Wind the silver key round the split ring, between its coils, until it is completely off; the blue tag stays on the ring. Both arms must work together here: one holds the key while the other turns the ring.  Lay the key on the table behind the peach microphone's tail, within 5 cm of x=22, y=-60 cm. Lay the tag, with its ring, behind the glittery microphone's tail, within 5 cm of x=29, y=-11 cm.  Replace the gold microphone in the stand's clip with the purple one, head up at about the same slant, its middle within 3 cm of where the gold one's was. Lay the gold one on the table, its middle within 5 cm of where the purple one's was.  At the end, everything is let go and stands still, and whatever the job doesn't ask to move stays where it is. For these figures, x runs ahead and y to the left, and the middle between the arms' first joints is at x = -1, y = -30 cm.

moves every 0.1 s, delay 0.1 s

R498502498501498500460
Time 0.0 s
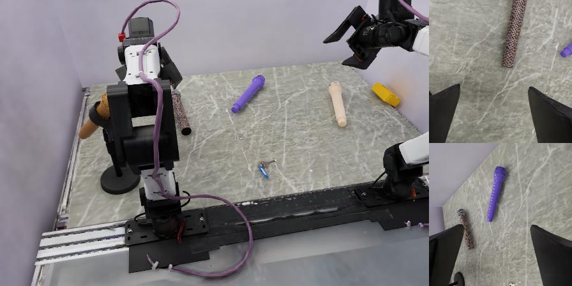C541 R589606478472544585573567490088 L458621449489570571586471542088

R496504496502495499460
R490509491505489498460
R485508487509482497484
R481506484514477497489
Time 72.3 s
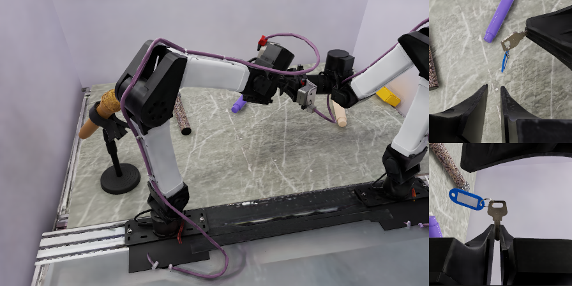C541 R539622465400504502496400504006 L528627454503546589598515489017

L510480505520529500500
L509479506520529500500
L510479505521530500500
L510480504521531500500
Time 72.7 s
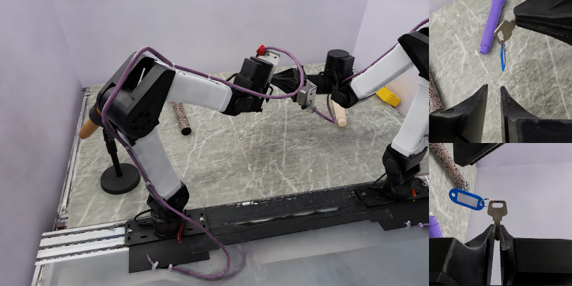C541 R539622465400504502496400504006 L526629454521535591592523469017

L511480503521532501500
L512478503522532501500
L513477502522533501500
L513477500523534501500
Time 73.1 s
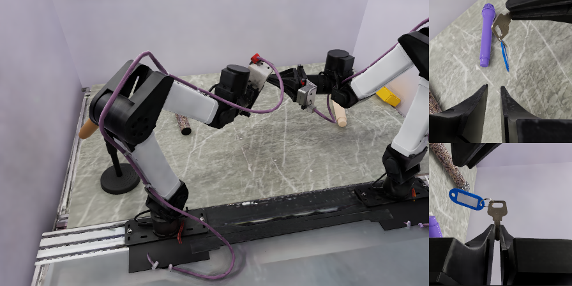C541 R539622465400504502496400504006 L524630455540526588582533453017

L513477499523534501500
L515479498523535501500
L516482497522535503500
L516486496522535504500
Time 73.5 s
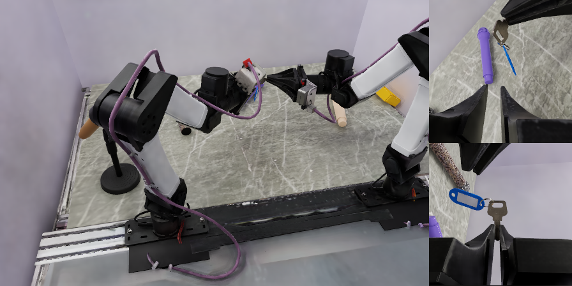C541 R539622465400504502496400504006 L522629458559515579568543441017

L515486494522535504500
L515486493522535504500
L514486492522535504500
L514482493523535504500
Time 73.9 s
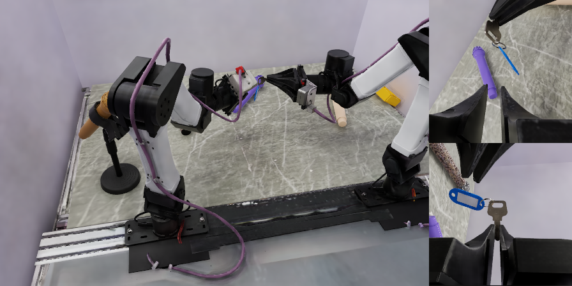C541 R539622465400504502496400504006 L522631460576510565550554433017

L514478495524535504500
L514476494521528503500
L513479490516521501500
L511483487510515500500
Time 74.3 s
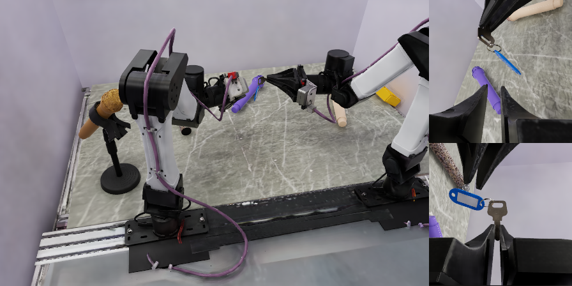C541 R539622465400504502496400504006 L523630461588505547532566432017

L508486490507511499500
L506488493506508499500
L505488495505507499500
L504490496504505499500
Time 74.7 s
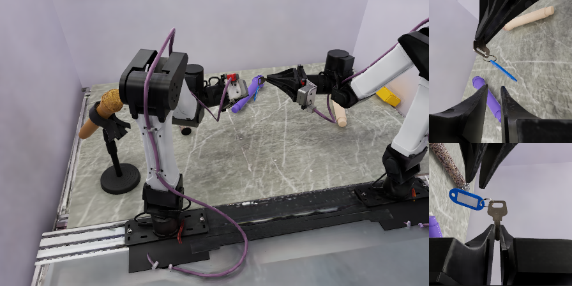C541 R539622465400504502496400504006 L525628459591503540527569433017

L502493497503504500500
L501497498
hold
hold
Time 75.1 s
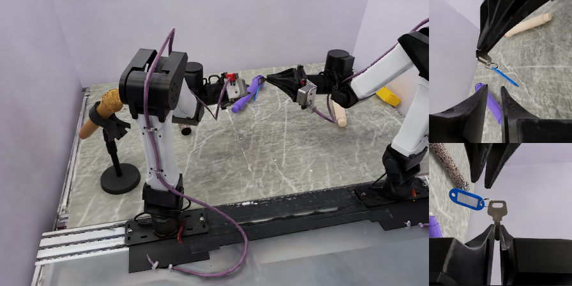C541 R539622465400504502496400504006 L525626458593501536525571434017

hold
hold
R499500501500495500495 L501501502496498496515
R499500502500490500495 L503501503493497493515
